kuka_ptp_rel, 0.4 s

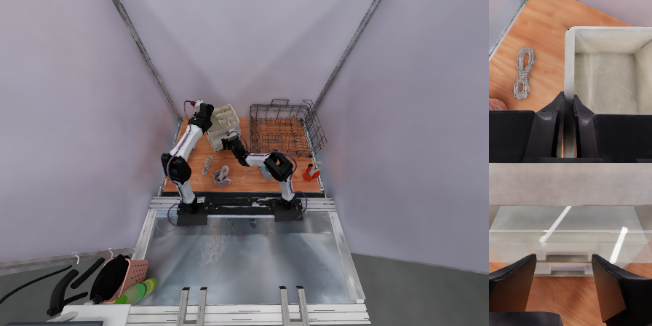R joints 47 118 71 41 21 2, 440 78 153, 90 43 -11, 43 -90 0, 64. L joints -18 108 106 -37 -35 -25, 501 229 256, 78 35 -52, 41 -91 0, 8. Camera -164 3 936, 47 -4 -88, -4 -100 2

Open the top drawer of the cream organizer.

R: PTP_REL {A1 3.22, A2 -8.56, A3 -12.26, A4 3.68, A5 3.45, A6 0.29}
R: GRIP(77.8)
L: GRIP(0.0)
